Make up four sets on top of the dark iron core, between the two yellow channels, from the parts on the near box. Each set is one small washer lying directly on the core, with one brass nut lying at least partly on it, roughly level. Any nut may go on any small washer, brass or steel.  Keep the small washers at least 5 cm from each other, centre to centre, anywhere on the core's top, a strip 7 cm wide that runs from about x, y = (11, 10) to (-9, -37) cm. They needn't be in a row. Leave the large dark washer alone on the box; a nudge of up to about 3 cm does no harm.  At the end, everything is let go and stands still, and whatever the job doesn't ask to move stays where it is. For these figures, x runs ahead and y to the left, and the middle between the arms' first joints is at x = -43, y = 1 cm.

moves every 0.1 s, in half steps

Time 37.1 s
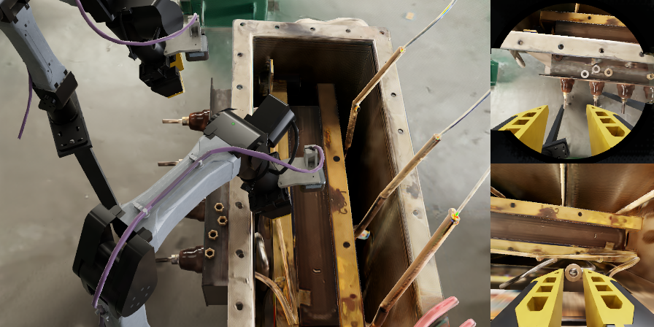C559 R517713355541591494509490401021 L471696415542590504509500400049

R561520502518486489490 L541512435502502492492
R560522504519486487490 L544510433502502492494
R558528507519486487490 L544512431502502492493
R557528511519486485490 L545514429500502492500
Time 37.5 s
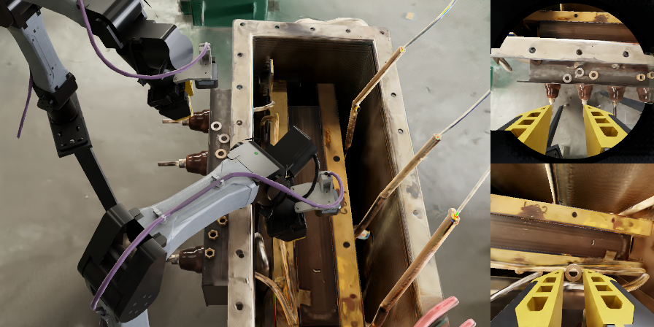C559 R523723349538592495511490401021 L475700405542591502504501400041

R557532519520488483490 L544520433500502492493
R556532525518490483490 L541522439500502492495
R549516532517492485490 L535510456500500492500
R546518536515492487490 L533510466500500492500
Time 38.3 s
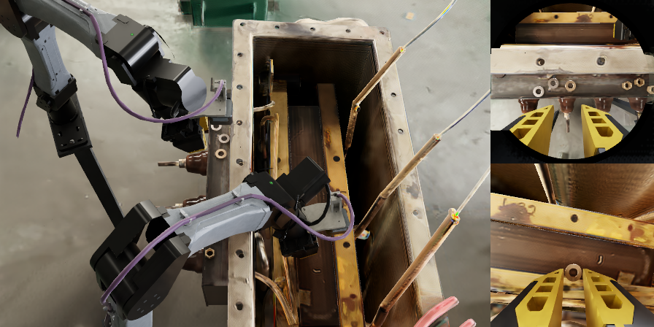C559 R530737347540591500515494401021 L482708391544590499499499400035

R531504531512496490490 L516514489
R529502528512496490490 L514514493
R528506526510498492490 L511518494
R526508525510498492490 L511524496
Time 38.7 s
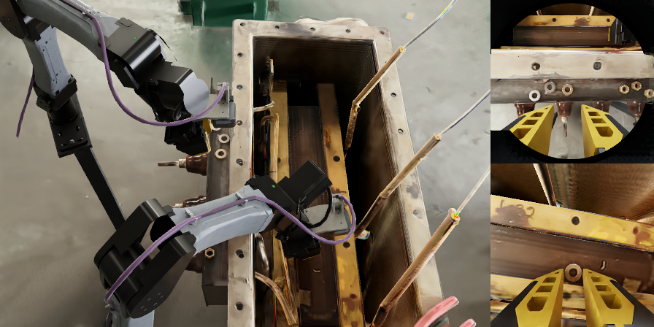C559 R532740348541591502515495401021 L484709389546589498499498400035

R525508527510498492490 L509530498506498499500
R525506527510498492490 L509528498506498501500
R523500527509496494490 L506522499506498501500
R524496525507496493490 L506516501506498499500
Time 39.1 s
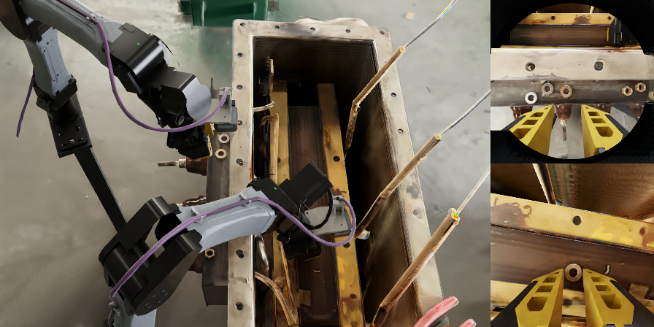C559 R532742348542591502515495401021 L484711389545589498499498400035

R520492524507496493490 L504514501
R520490524508498491490 L502512502
R519488526510498492490 L502512502
R519488526510498492490 L502510502
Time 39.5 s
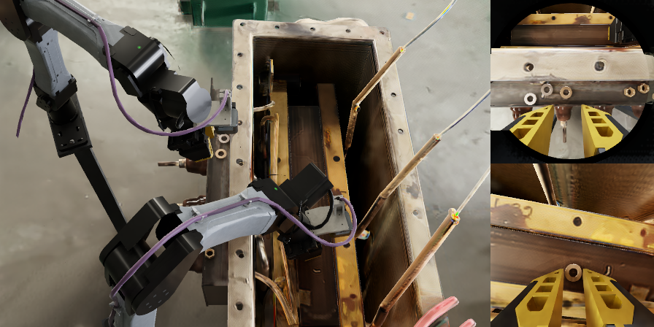C559 R533742349542591502516495401021 L485712389546589500499500400035

R518490524507498493490 L502506502
R513492519505498495490
R511490514505498497490
R509486514505498497490
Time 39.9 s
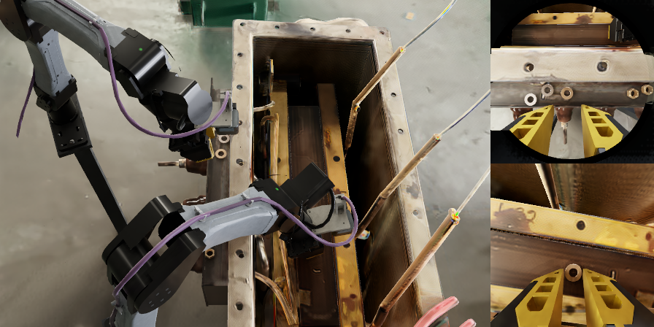C559 R534742350543590504516497401021 L485712389546589501500501400035

R508486512
R503492507
hold
hold
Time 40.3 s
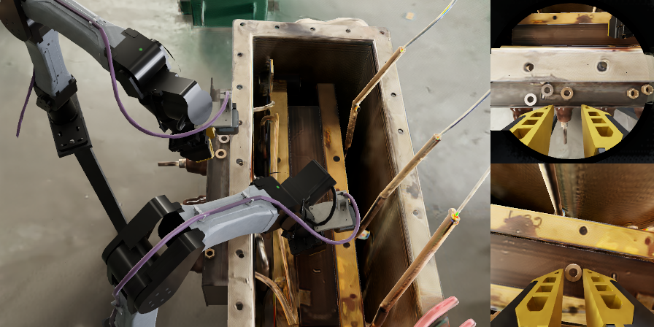C559 R535741351544589506516498401022 L485712389546589501500501400035

hold
R500506498 L508510500500500500493
R502508498 L515520499500500500493
R504512499 L521526498
R502512500 L520528502
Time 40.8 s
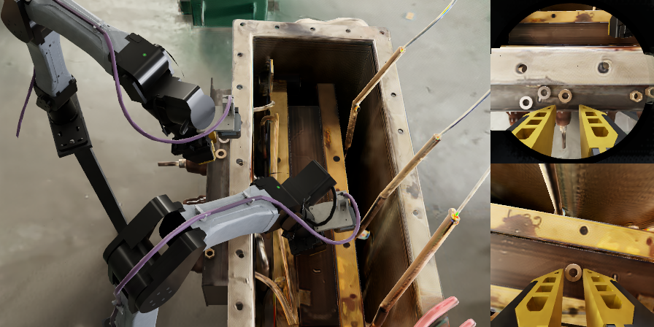C559 R535742351544590506517498401022 L486715388546589501500501400028

R502508500 L518522502
R502506500 L516516503
R500506500 L517514505
R500506498 L515512507
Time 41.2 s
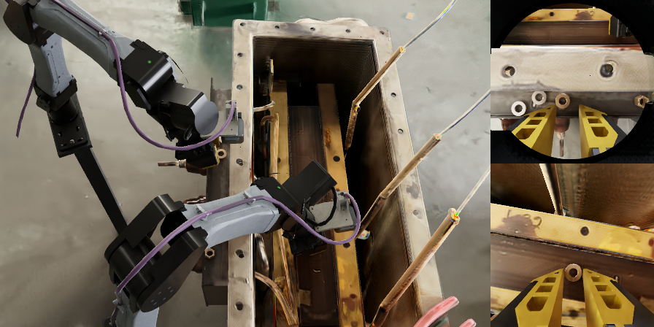C559 R536742351544590506517498401022 L487718388546589501500501400028

R500506498 L512514511
R498508498 L510514510
R498506498 L508510510
R498506498 L509506508
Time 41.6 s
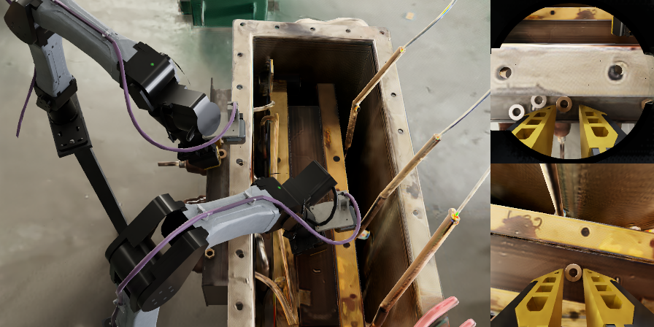C559 R536742352544589506517498401022 L488720388546589501500501400028

R497506495 L507504507
R497504495 L505504507
R496504497 L505504507
R497504495 L505504507
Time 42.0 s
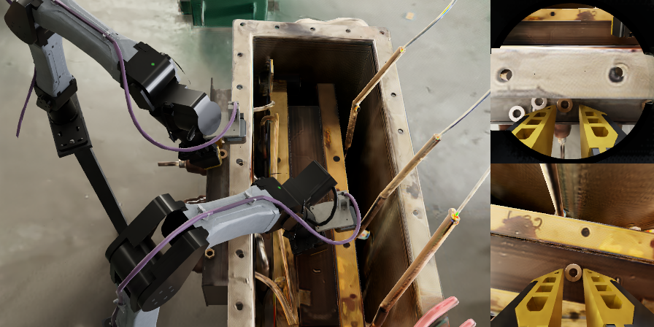C559 R536742352545589506517498401022 L489720389546589501500501400028

R497504495 L503502505
R497504495
R496504497 L499502496
L499500496
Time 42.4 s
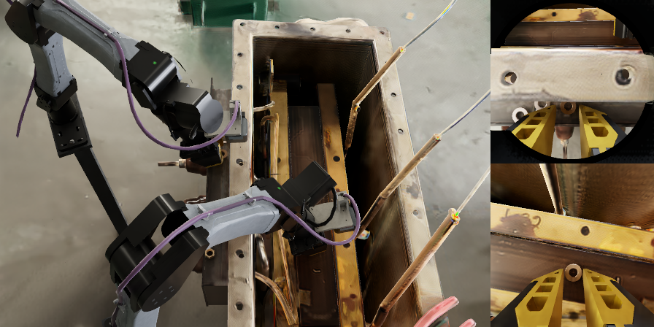C559 R536743351544590506517498401022 L489720390546589501500502400028

L499500496
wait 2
L498504498
L500508498
L500512500
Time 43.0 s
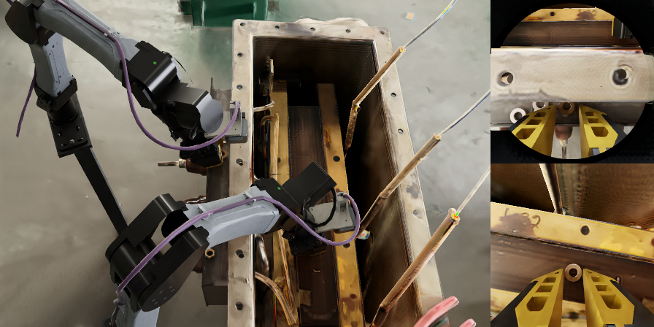C559 R536743351544590506517498401022 L489720389546589500499501400028

L500516500
L498516502
L495516503
L493516505
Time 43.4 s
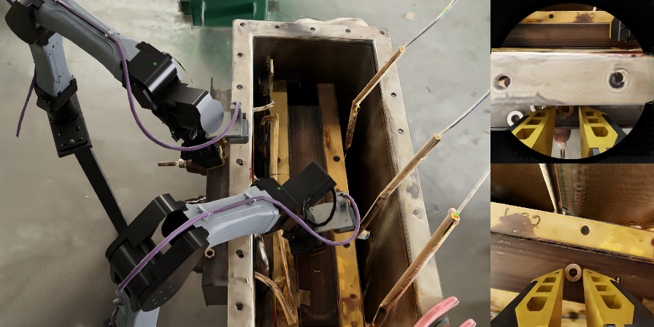C559 R536743351544590506517498401022 L490720388547588499499500400028

L493516507
L493516507
L491516506503500505500
L491516506503500507500
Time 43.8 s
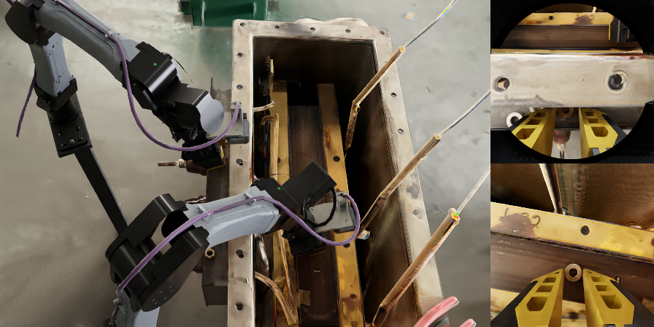C559 R536743351544590506517498401022 L490720388548588499499499400028

L489516506503500507500
L488516508503498507500
R500500500500500500514 L490516508503498507500
R500500500500500500512 L490516508503498507500
R500500500500500500511 L488516508503498507500
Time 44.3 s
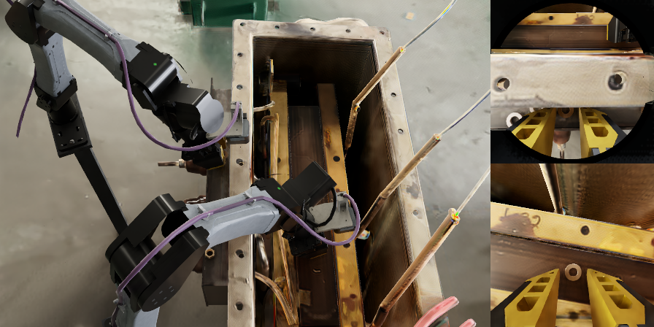C559 R536743351544590506517498401033 L490720388548588499499499400028

L490516508503498507500
L488516508503500507500
L490516508503498507500
L490516508503498507500
L490516508503498507500
L490516508503498507500
L490516508503498507500
L490516508503498507500
L490516508503498507500
L490516508503498507500
L490516508503498507500
L488500508503498507500
L486484507503498507500
L484474507503498507500
L484462507503498507500
L487456504
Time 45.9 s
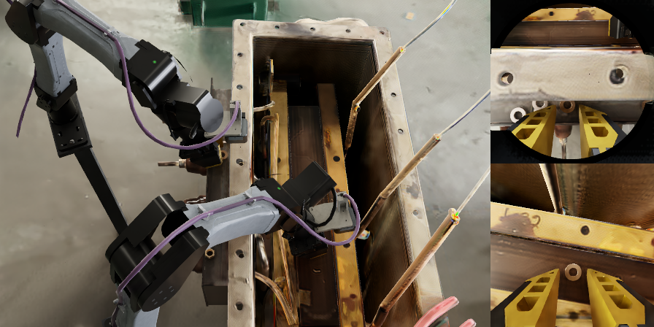C559 R536743351544590506517498401033 L489719389545589500499501400028

L489450502
L492460500
L492468500
L494472501
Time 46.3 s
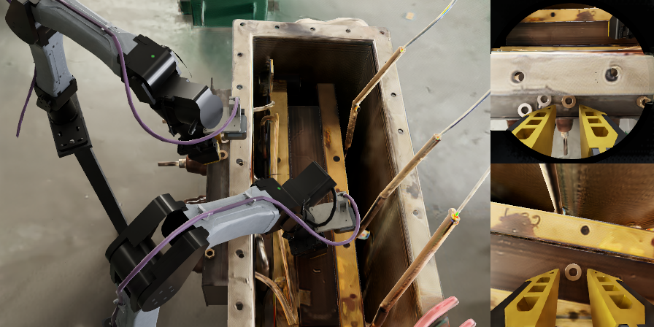C559 R536743351544590506517498401033 L488717389544590501499501400028

L498472500
L500472500
L500470498
L500476498
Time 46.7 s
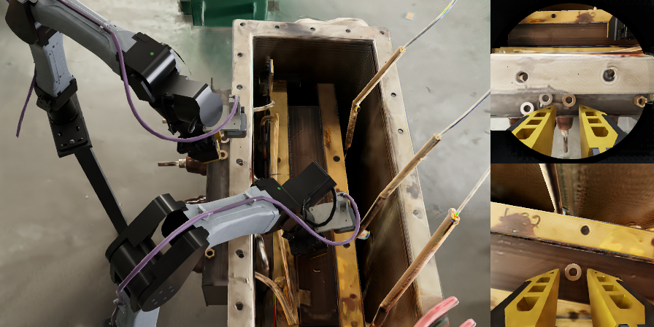C559 R536743351544590506517498401033 L488715389544590500499501400028

L498484502
L498490502
L498492502
L500490500
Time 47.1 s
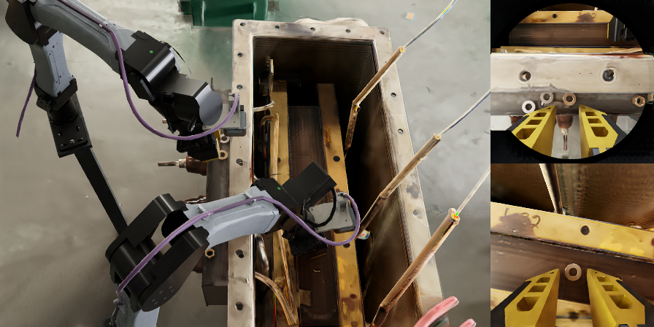C559 R536743351544590506517498401033 L488715389544590501500501400028

L500490500
L500490500
L502492500
L502492500
L500492500
L502492500
L502492500
L502492500
L500494500
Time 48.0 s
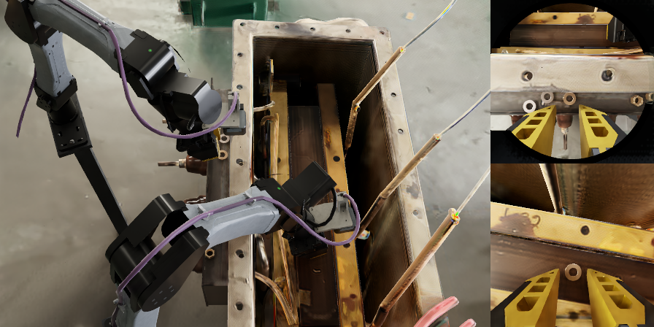C559 R536743351544590506517498401033 L488714389544590500500500400028

hold
hold
hold
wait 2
L505512497502500498505
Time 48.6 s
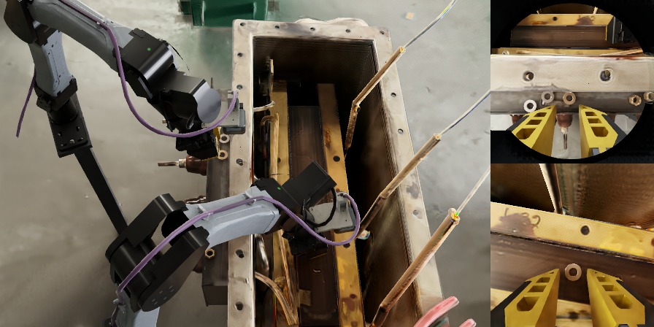C559 R536743351544590506517498401033 L488713389545589500500500400029

L507520493500500498505
L509524494
L511530494
L511536498
